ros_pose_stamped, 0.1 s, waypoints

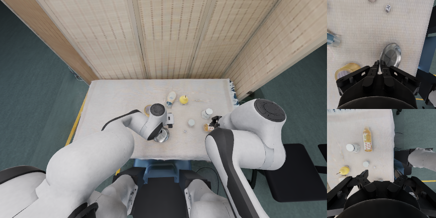R 329 -255 306, -2 2 -100, -100 4 2, 85. L 406 28 99, 0 0 -100, -100 -9 0, 7. Camera 223 -11 875, 38 3 -92, 5 -100 -1
right_pose: {position: {x: 0.3291, y: -0.2555, z: 0.3061}, orientation: {x: 0.693, y: -0.720, z: -0.014, w: 0.000}}
right_gripper: {position: 0.0850}
left_pose: {position: {x: 0.4062, y: 0.0278, z: 0.0990}, orientation: {x: 0.739, y: -0.674, z: 0.001, w: 0.000}}
left_gripper: {position: 0.0068}

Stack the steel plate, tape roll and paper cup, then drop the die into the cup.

left_pose: {position: {x: 0.4272, y: 0.0298, z: 0.0523}, orientation: {x: 0.737, y: -0.676, z: 0.002, w: -0.001}}
left_gripper: {position: 0.0000}
